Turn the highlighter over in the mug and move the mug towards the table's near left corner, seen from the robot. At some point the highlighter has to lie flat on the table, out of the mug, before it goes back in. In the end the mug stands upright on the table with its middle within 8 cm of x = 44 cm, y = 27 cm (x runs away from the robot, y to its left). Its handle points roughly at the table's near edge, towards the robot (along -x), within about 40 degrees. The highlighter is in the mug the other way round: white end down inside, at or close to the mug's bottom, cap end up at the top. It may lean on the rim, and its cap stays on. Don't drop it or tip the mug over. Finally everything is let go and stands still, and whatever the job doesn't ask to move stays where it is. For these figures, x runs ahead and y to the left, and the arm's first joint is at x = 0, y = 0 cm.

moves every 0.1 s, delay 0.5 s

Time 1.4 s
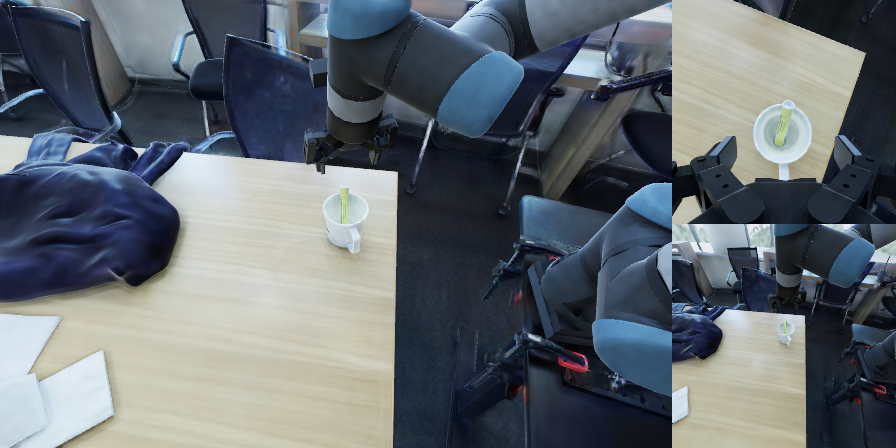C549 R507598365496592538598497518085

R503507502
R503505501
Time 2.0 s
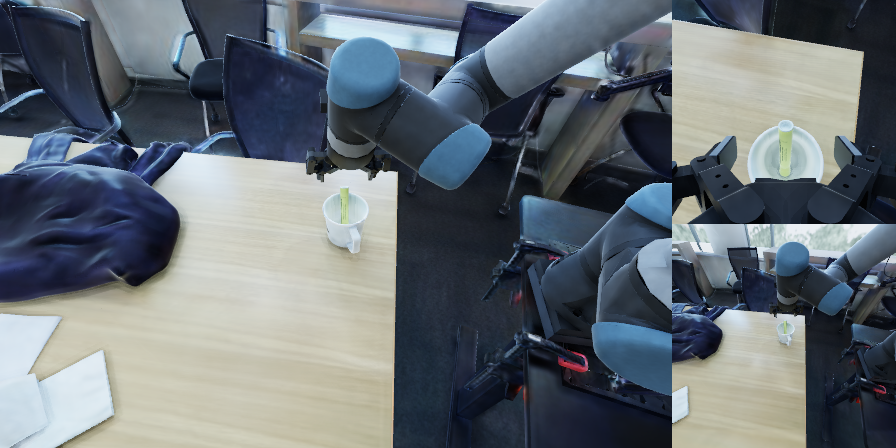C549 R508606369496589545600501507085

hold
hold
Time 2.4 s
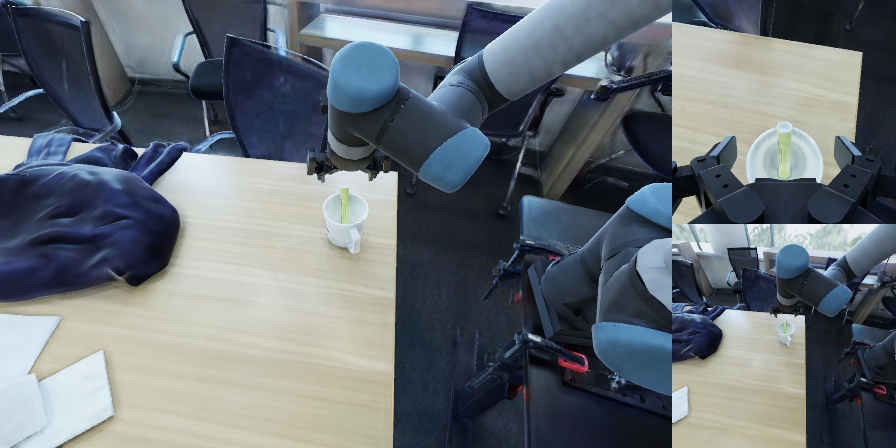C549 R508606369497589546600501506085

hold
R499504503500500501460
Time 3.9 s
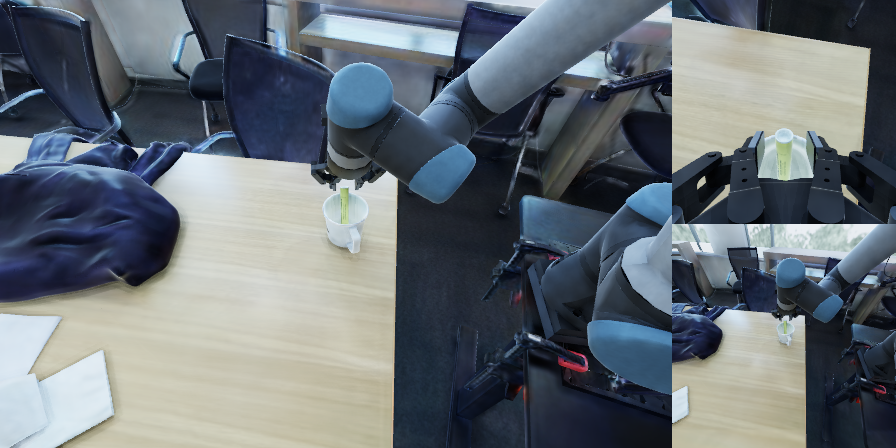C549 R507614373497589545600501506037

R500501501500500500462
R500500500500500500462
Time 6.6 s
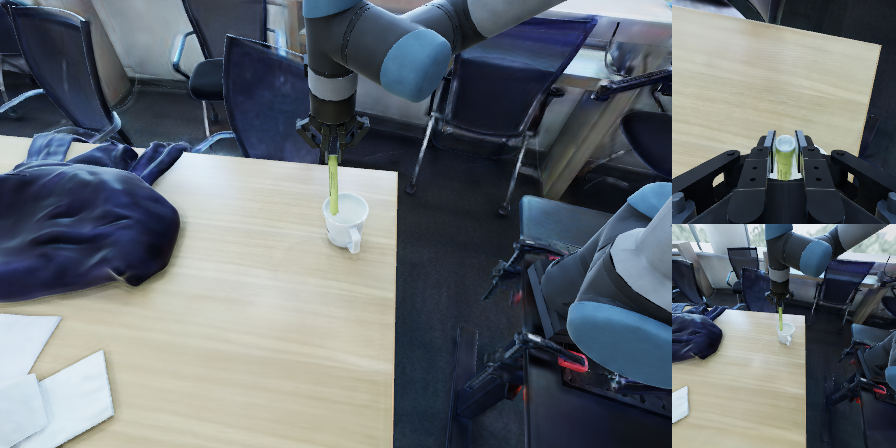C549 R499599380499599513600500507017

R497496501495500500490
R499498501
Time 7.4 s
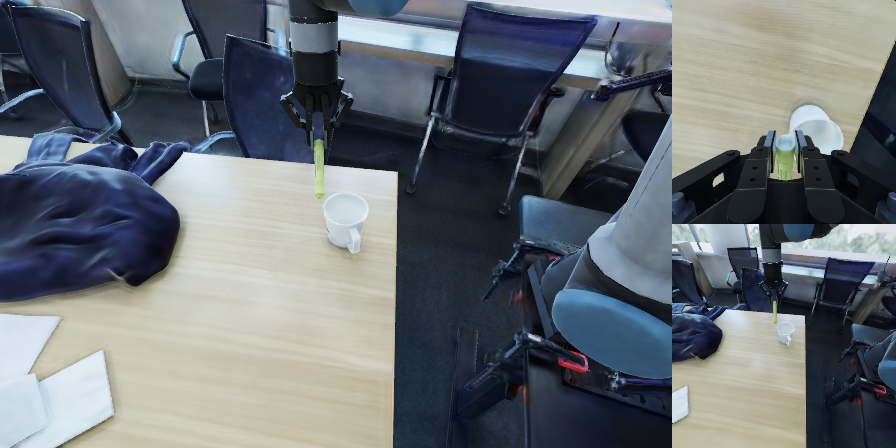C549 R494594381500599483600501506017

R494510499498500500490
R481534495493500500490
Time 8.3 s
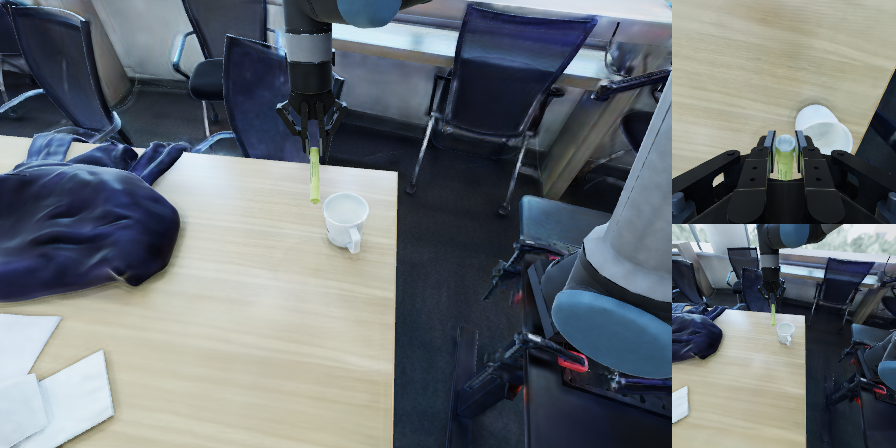C549 R489604380501597476600501506017

R486543485492500499490
R492523491496500500490
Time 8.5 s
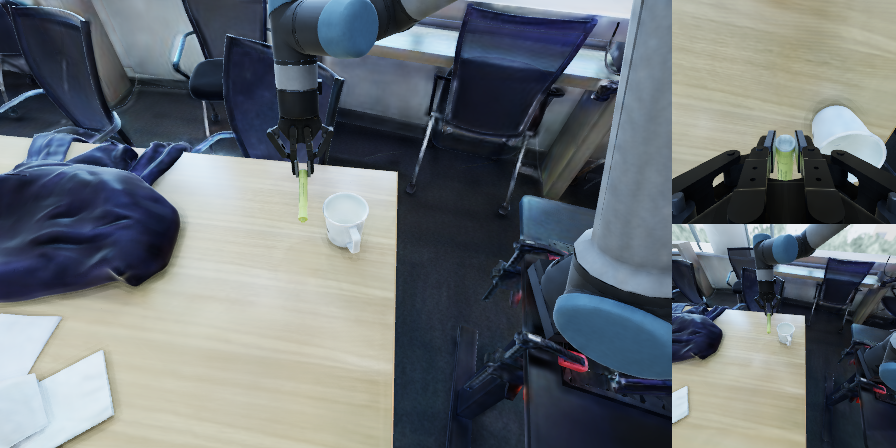C549 R483616377501595467600501506017

R496511495
R498505497
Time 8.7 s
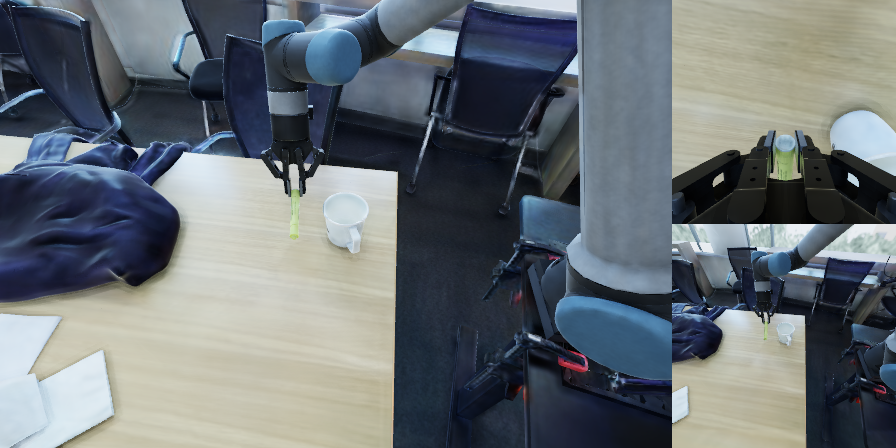C549 R479629374502591459600501506017

R498502498
R499501499
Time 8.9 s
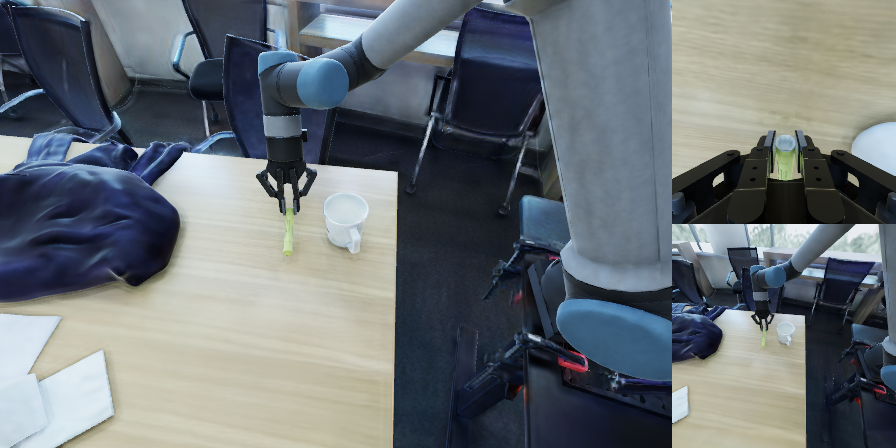C549 R476637372502589455600500506017

hold
hold
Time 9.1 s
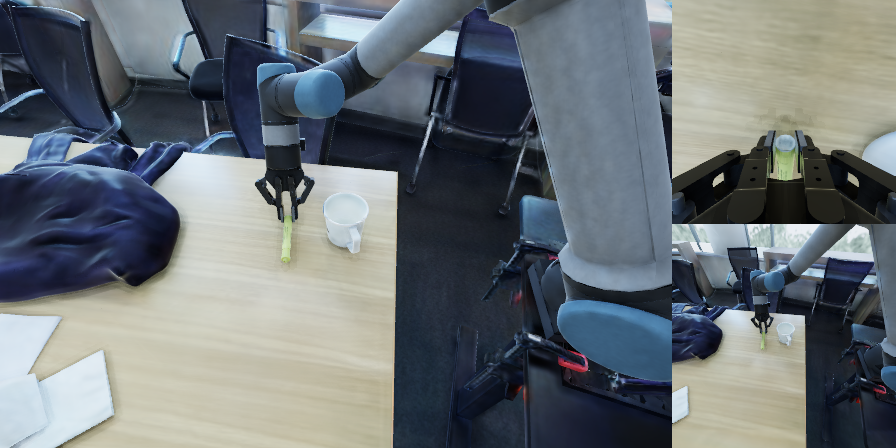C549 R476639371502588453600500506017

hold
hold
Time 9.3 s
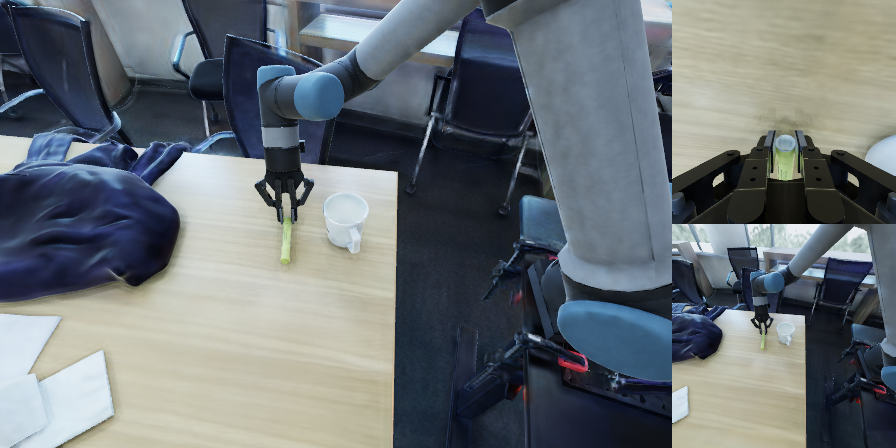C549 R475639371502588453600501506017

R500502500
R500504500
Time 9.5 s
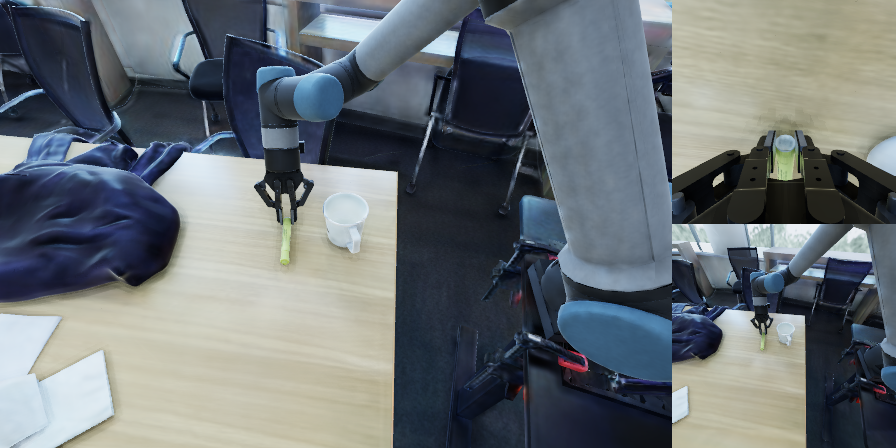C549 R475639370502588453600501506017

R500504500500500500525
R500503500500500500525
R501502500500500500525
R501501500500500500525
R501501500500500500524
R501501500500500499508
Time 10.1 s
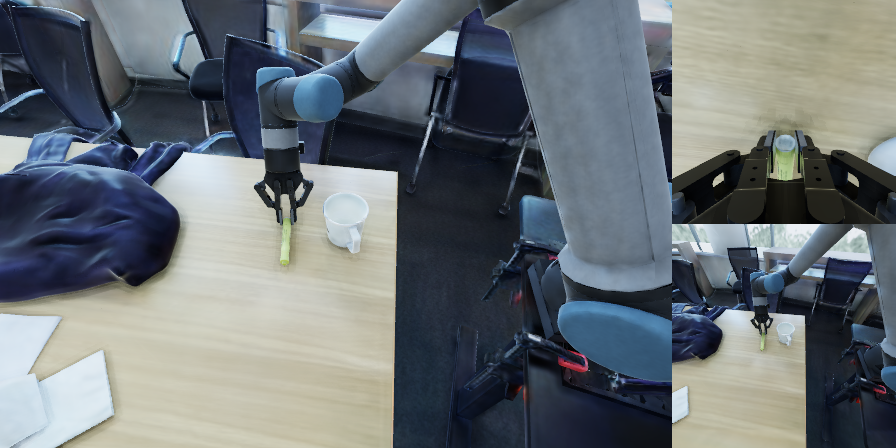C549 R475640370502588453600501506017

hold
hold
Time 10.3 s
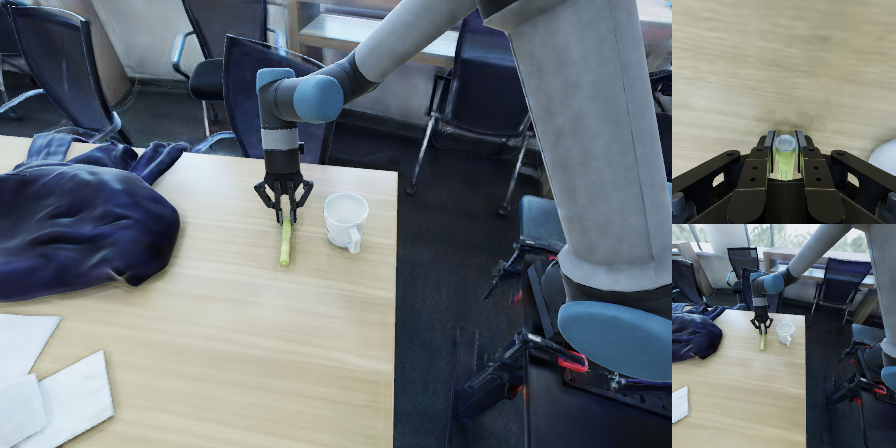C549 R475640370502588453600501506018

hold
hold
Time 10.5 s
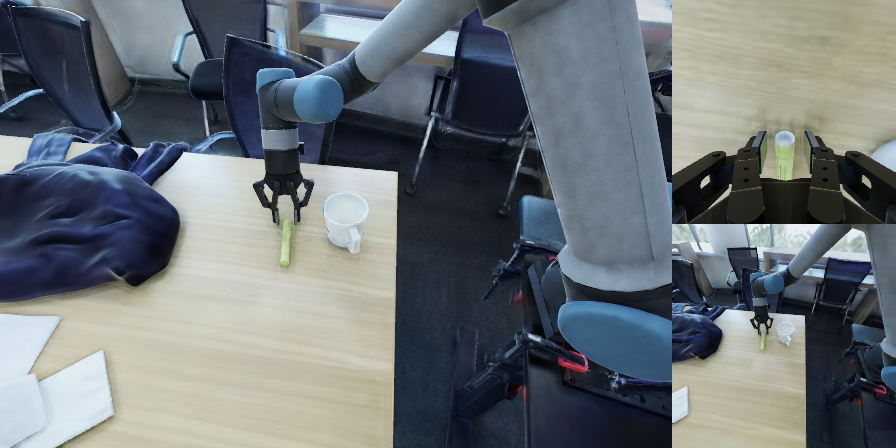C549 R475640370502588453600501506041

hold
hold
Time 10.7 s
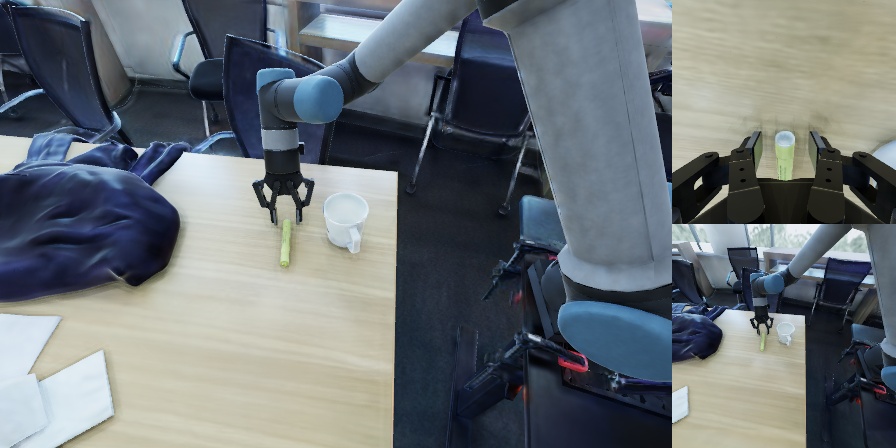C549 R475640370502588453600501506042

hold
R500496495507500501500
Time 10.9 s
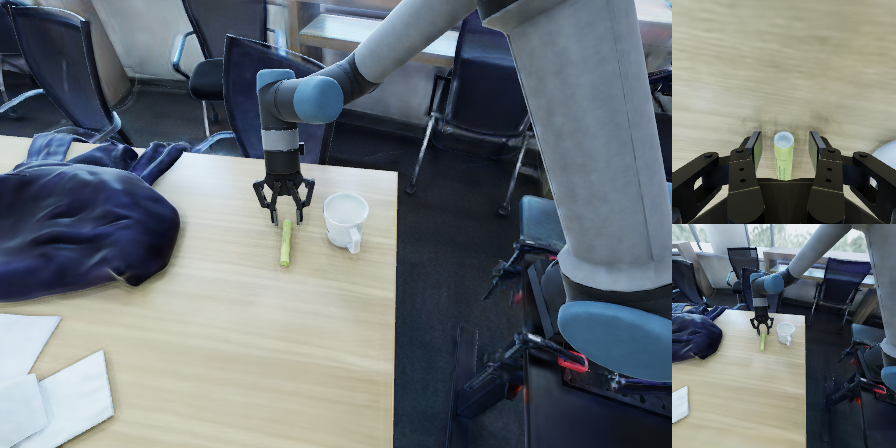C549 R475641370503588453600500506041

R500492490514500502500
R501485482521500502500
R501479476525500502500
R502474471528500503500
R502472468529500503500
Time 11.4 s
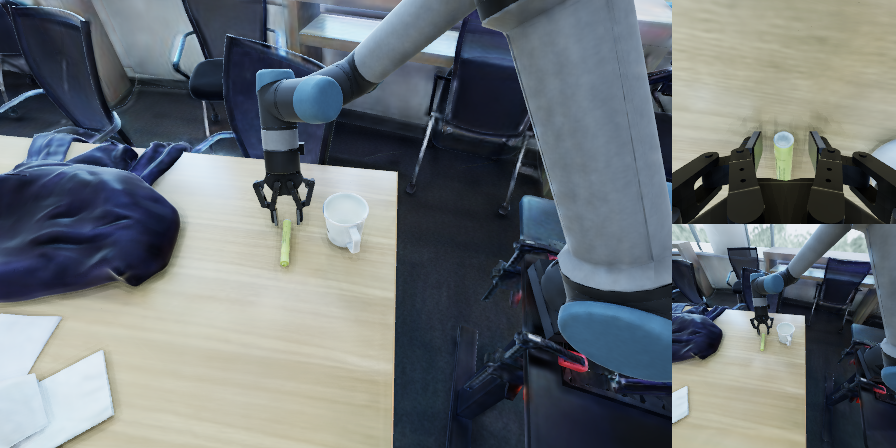C549 R475641370503589454600500506041

R502470466530500503500
R502469466530500503500
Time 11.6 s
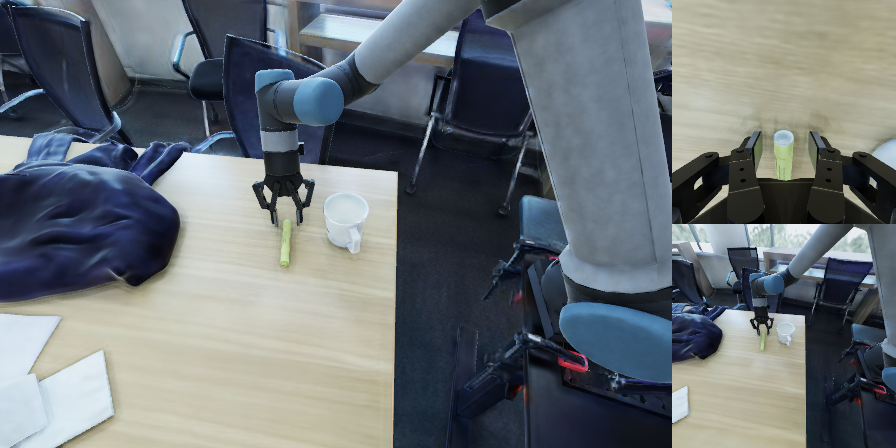C549 R475639368503592462600500506041

R502469466530500503500
R502469467530500503500
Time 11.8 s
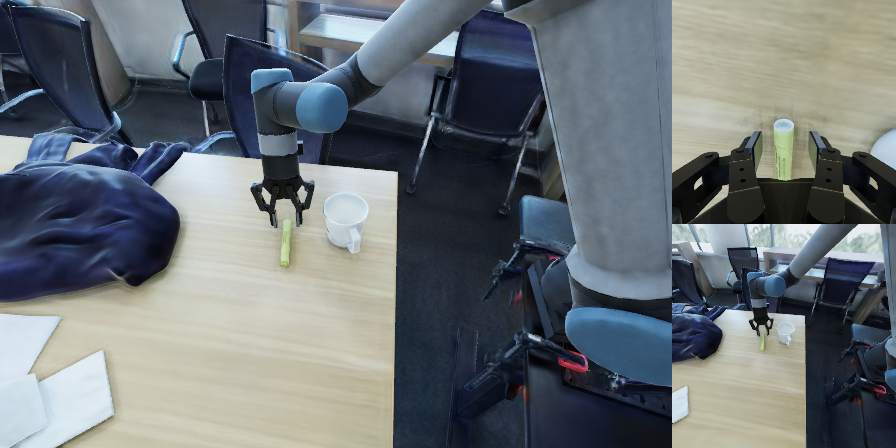C549 R475638366502595469600500506041

R502471470530500503500
R502472472530500503500
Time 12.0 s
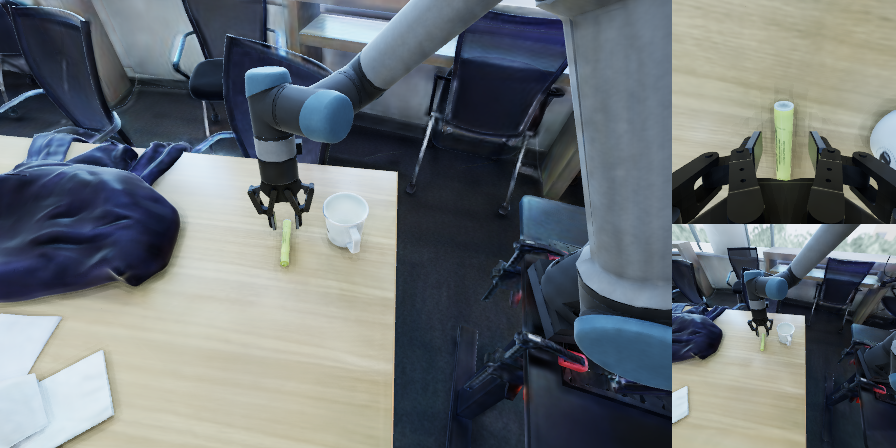C549 R476635362502598481600500506041

R502476476530500503500
R502479480530500503500
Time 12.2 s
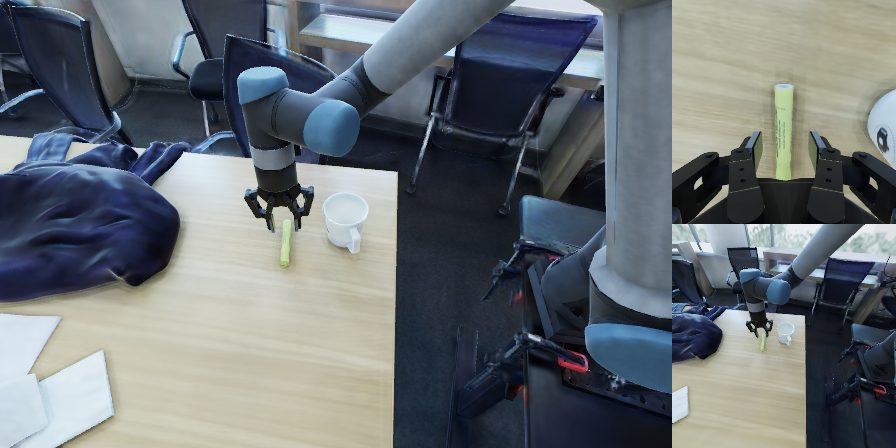C549 R476631358501600494600500507041

R501484486522500503500
R501489492515500503500
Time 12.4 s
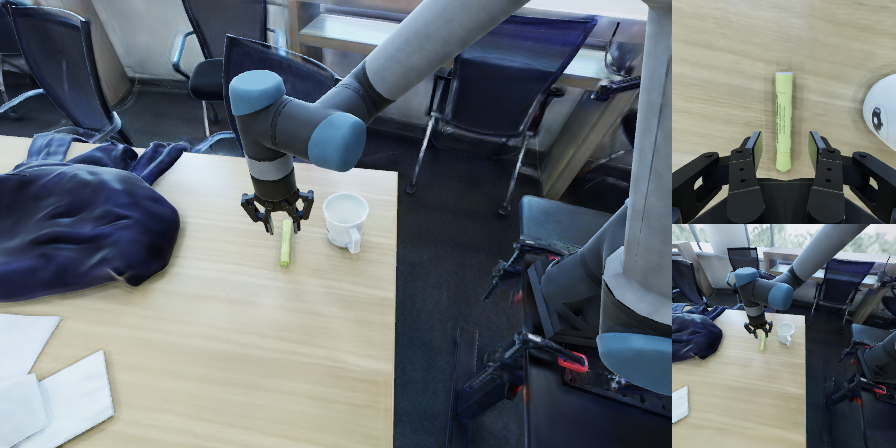C549 R476628354500600506600499507041

R501492496509500502500
R500495498504500501500
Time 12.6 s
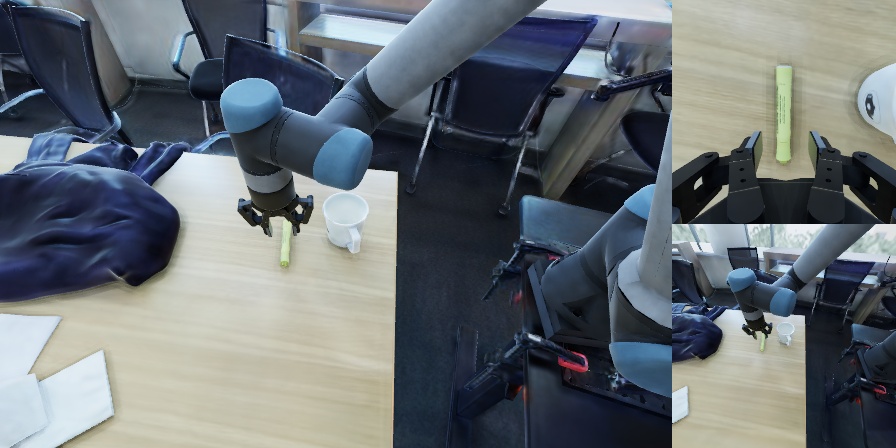C549 R476625350499598519600499507041

R500496499
R500497499
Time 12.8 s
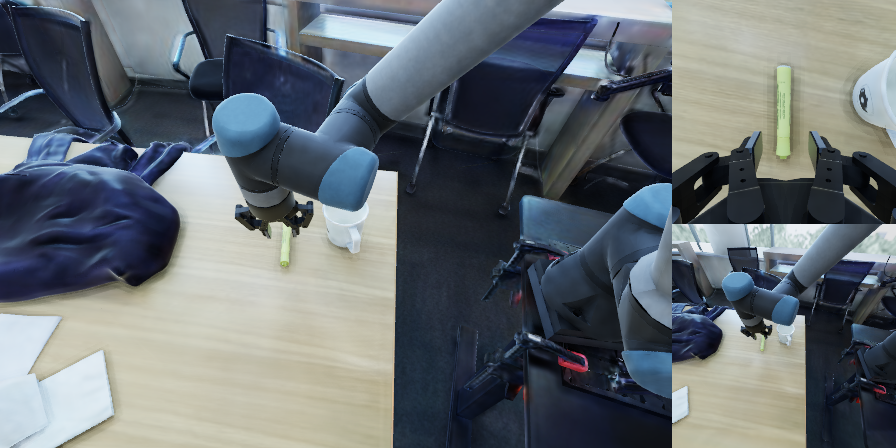C549 R477623348499595530600499507041

R500497500
R500498500
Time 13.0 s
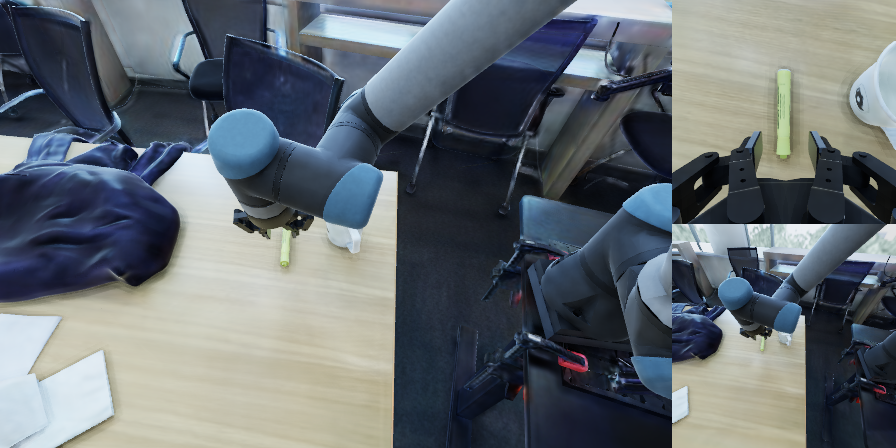C549 R477622347498593536600500507041

hold
hold
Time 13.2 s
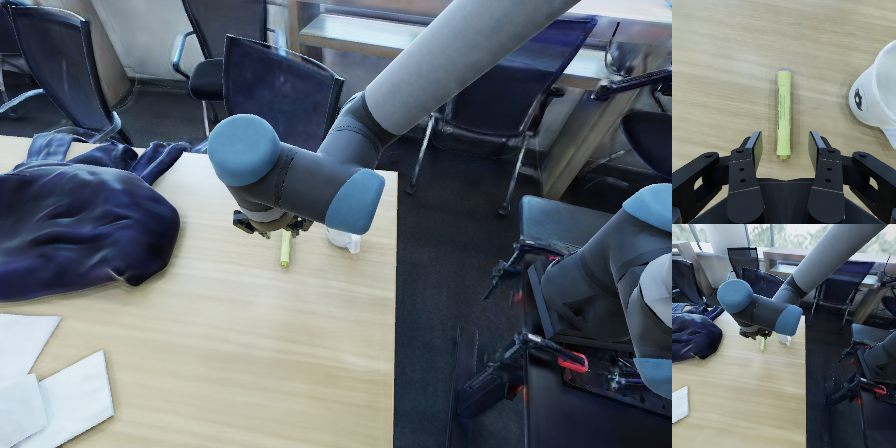C549 R477622347498593537600500507041

hold
hold
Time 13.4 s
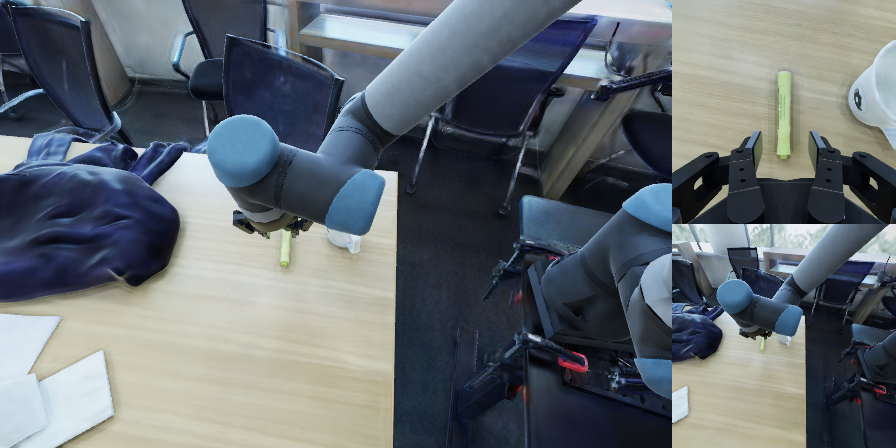C549 R476621347497593537600500507041

hold
R501507500
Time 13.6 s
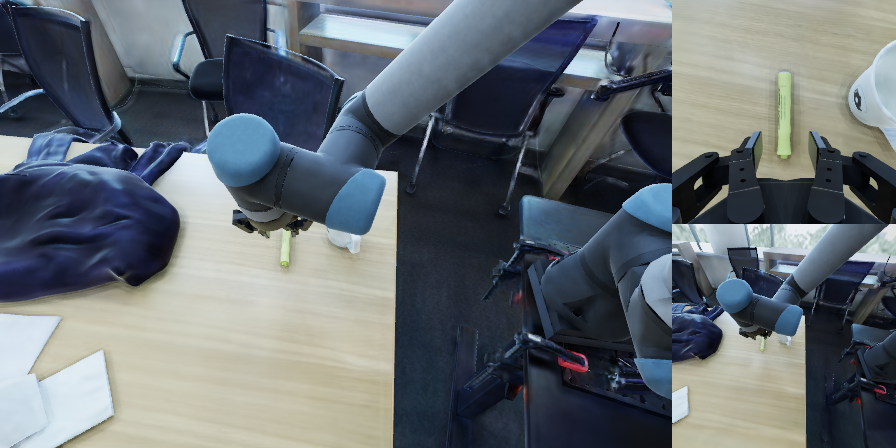C549 R476621347497593537600500507041

R500513500
R500518499
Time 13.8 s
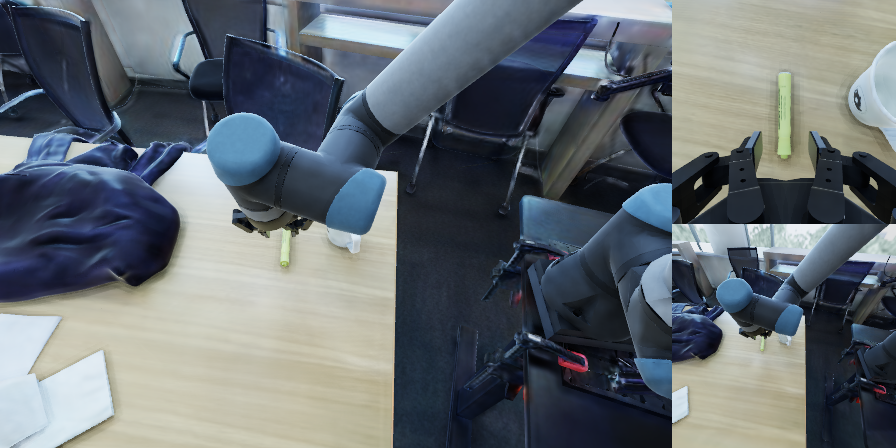C549 R477621347497593537600500507041

R500522499
R500524499
R500525499
R500526499
R500526499
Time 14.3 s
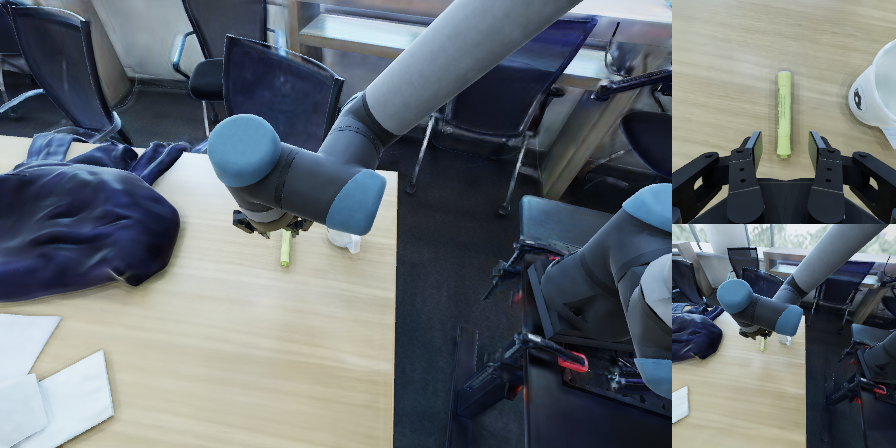C549 R477622347497593537600500507041

R500526498500501500500
R500527498
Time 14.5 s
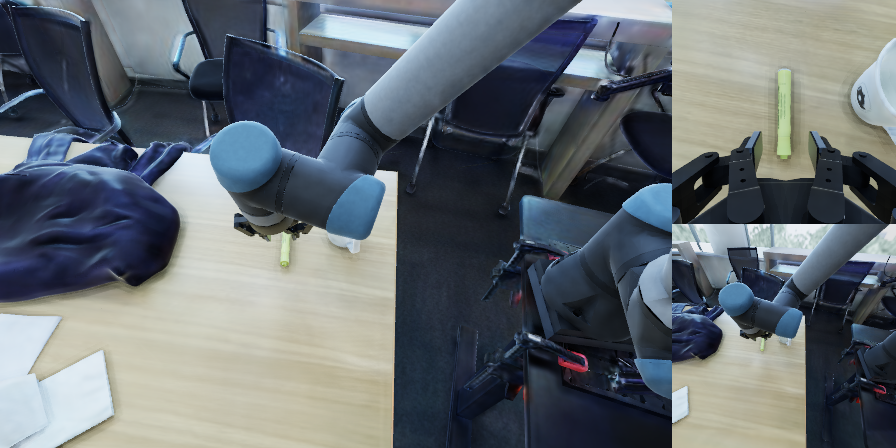C549 R477625347497593537600500507041

R500527498
R500526498
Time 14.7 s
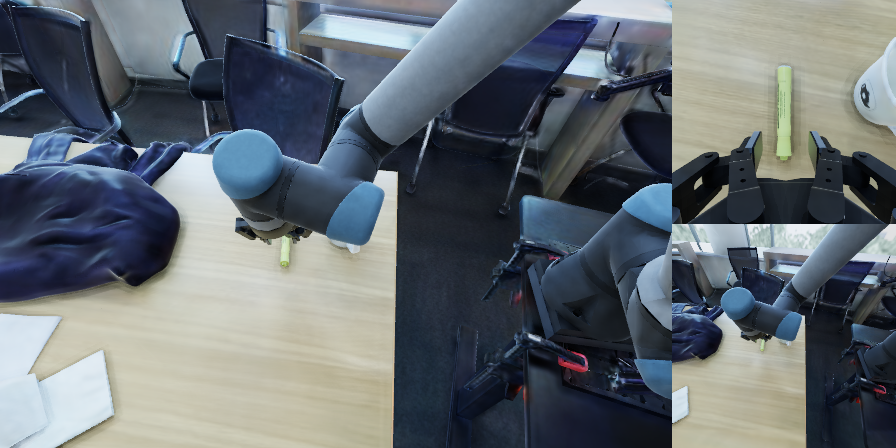C549 R477627347497593537600500507041

R500524499
R500521499
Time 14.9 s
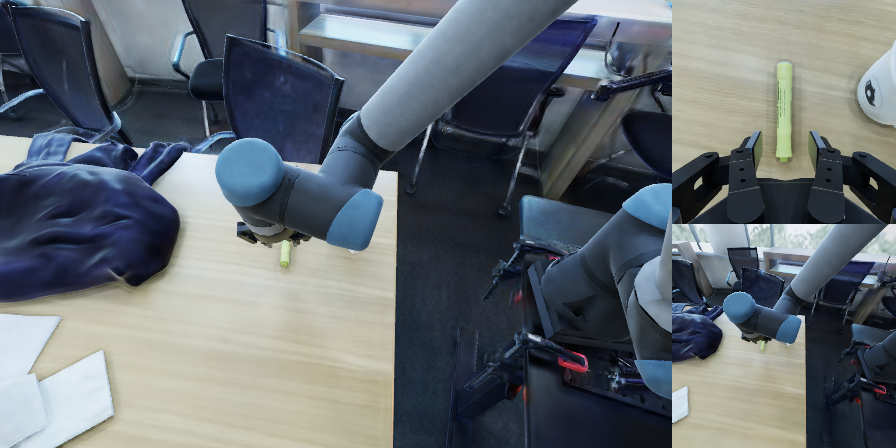C549 R477630347497593537600500507041

R500517499
R500514499
